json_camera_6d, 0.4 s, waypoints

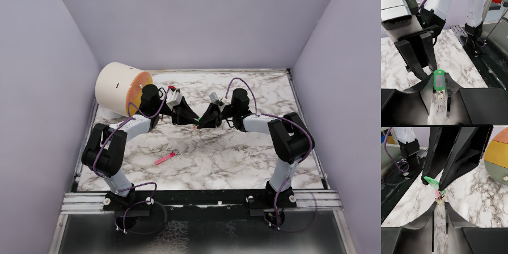R 36 -13 895, -95 26 -14, -30 -81 50, 15. L 19 -34 845, 97 20 -12, -24 83 -50, 20. Camera 954, 0 -50 -87
{"right": {"position": [0.036, -0.013, 0.895], "rotation": [-0.016, -0.524, -0.852, -0.300, -0.810, 0.504], "gripper": 0.015}, "left": {"position": [0.019, -0.034, 0.845], "rotation": [0.000, -0.512, -0.859, -0.238, 0.834, -0.497], "gripper": 0.020}}

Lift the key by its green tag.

{"right": {"position": [0.036, -0.017, 0.889], "rotation": [-0.008, -0.512, -0.859, -0.292, -0.821, 0.491], "gripper": 0.016}, "left": {"position": [0.019, -0.034, 0.845], "rotation": [-0.001, -0.510, -0.860, -0.238, 0.835, -0.495], "gripper": 0.015}}
